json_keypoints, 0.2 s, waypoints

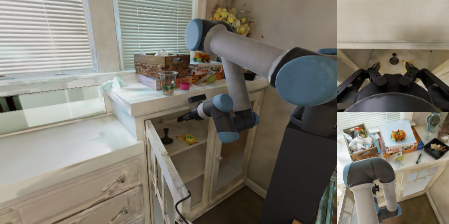R 522 16 254, 82 -17 -55, -21 -98 0, 80. Camera -3 688 637, 64 -67 -38, -72 -70 0
{"arm": {"points": [424.3, 36.6, 320.1, 532.5, 64.7, 253.8, 512.0, -33.0, 254.1]}}

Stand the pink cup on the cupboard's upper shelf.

{"arm": {"points": [398.2, 7.6, 429.0, 500.4, 44.4, 357.6, 487.1, -54.7, 357.5]}}
